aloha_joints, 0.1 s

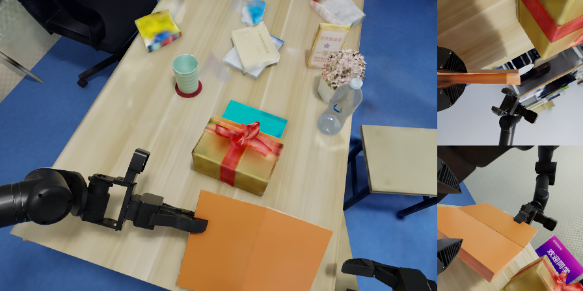R joints -82 -85 127 -106 -77 -13 69, 259 -216 123, -11 98 -14, 83 1 -56, 57. L joints -18 83 -54 -124 99 20 -33, 276 102 116, 11 -97 -23, -47 -25 85, 10. Camera 160 24 750, 44 14 -89, 31 -95 0
[-0.322, 1.443, -0.941, -2.163, 1.731, 0.345, -0.570, 0.11, -1.432, -1.482, 2.216, -1.845, -1.343, -0.220, 1.202, 0.60]

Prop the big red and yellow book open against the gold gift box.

[-0.267, 1.454, -0.971, -2.156, 1.601, 0.183, -0.687, 0.00, -1.385, -1.462, 2.246, -1.828, -1.464, -0.230, 1.219, 0.62]
